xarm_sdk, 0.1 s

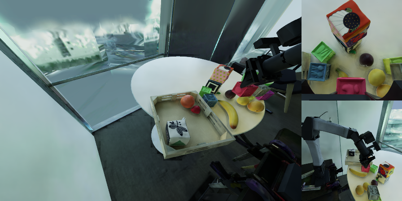R 349 -146 156, 48 -27 -84, -47 -88 1, 46. Camera 307 422 423, 58 -39 -72, -56 -83 0
arm.set_servo_cartesian([348.6, -146.0, 155.8, 179.2, -33.3, -27.4])
arm.set_gripper_position(528)

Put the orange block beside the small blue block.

arm.set_servo_cartesian([356.6, -121.7, 177.2, 180.3, -39.8, -28.4])
arm.set_gripper_position(404)
